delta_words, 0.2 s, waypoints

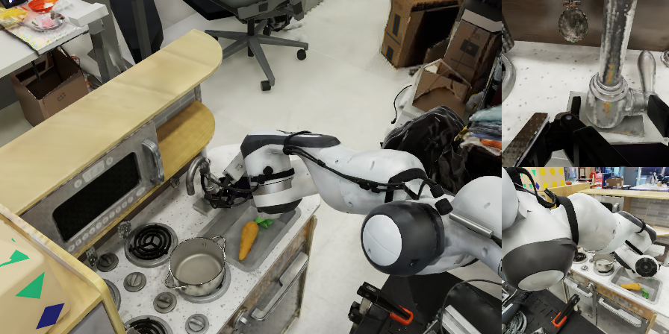R -94 922 861, -74 54 39, 46 0 89, 68. Camera 1045, 0 70 72, 100 0 0

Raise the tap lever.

R left 7 down 3 near 8 tipaway 0 close 1
